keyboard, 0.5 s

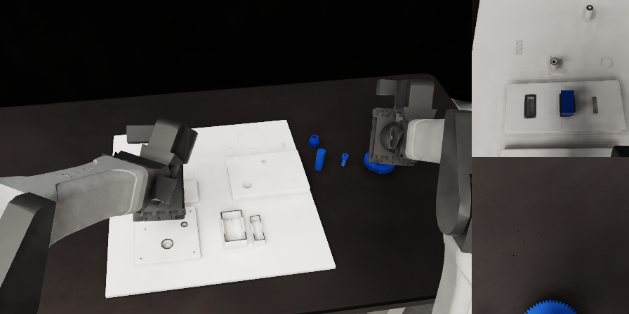R 295 668 657, 8 66 75, 99 0 -12, 29. L -132 666 510, -15 77 62, 99 9 13, 32. Camera 706, 0 71 70, 100 0 0

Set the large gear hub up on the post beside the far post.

R> x29 L> d1 f1 s2 x1
